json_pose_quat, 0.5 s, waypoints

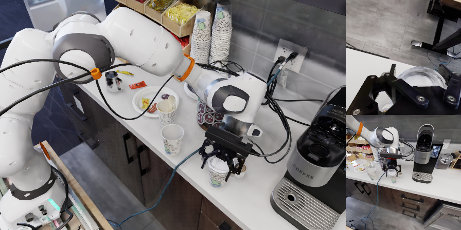R 452 -356 106, -47 -8 -88, -29 96 7, 83. Camera 13 -649 863, 48 55 -69, 75 -66 0
{"arm": {"position": [0.452, -0.356, 0.106], "rotation": [0.244, 0.150, -0.958, 0.002], "gripper": 0.083}}

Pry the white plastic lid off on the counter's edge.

{"arm": {"position": [0.446, -0.341, 0.079], "rotation": [0.249, 0.155, -0.956, -0.028], "gripper": 0.073}}
